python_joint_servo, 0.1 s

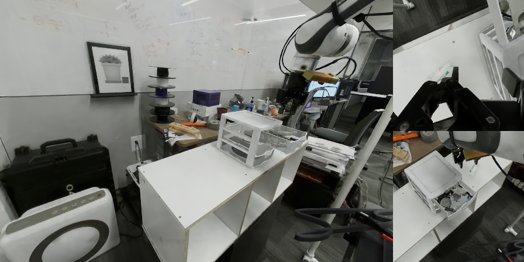R joints 20 10 -41 -116 9 125 -4, 551 -187 203, 3 3 -100, 37 93 4, 61. Camera 274 548 363, 71 -59 -38, -61 -79 8
arm.servo_j([0.344, 0.177, -0.708, -2.032, 0.162, 2.187, -0.074])
arm.gripper.move(0.061)

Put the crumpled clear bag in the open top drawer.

arm.servo_j([0.289, 0.341, -0.712, -1.898, 0.244, 2.146, 0.022])
